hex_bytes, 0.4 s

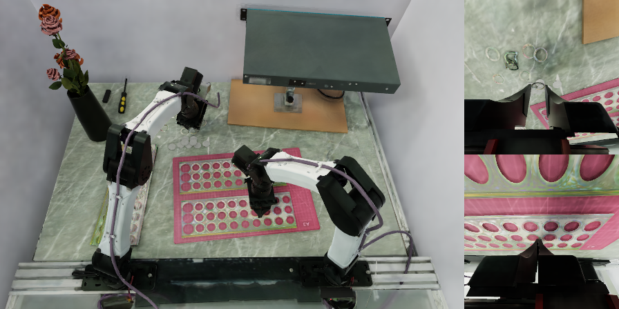R 101 932 357, 0 100 0, 100 -1 10, 0. L -123 895 658, 13 91 40, 95 0 -31, 30. Camera 949, 1 85 52, 100 -1 0

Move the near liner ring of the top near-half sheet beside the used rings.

800800800800800800FFF8057CB90C7FC7F97FEC56
